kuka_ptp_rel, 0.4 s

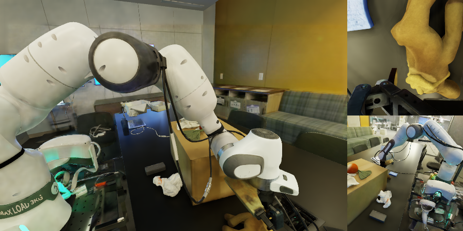R joints -14 59 -3 -89 7 154 -13, 670 -197 85, 9 -1 -100, 15 99 0, 85. Camera 270 -430 613, 35 89 -31, 92 -38 -6

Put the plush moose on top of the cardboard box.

PTP_REL {A1 0.18, A2 0.04, A3 -0.17, A4 0.00, A5 0.26, A6 0.04, A7 -0.15}
GRIP(84.7)
